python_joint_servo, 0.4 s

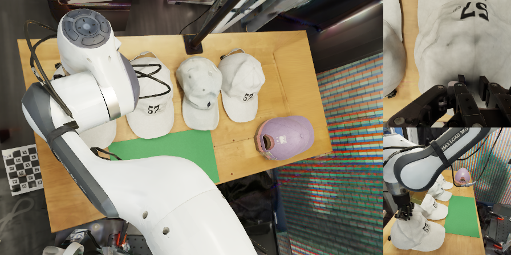R joints 18 28 14 -98 -7 126 12, 577 340 152, 0 2 -100, -38 92 2, 17. Camera 383 292 886, 19 -35 -92, 15 -91 38
arm.servo_j([0.309, 0.486, 0.252, -1.714, -0.126, 2.204, 0.209])
arm.gripper.move(0.017)

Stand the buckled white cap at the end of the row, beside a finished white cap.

arm.servo_j([0.336, 0.571, 0.233, -1.665, -0.162, 2.223, 0.247])
arm.gripper.move(0.000)
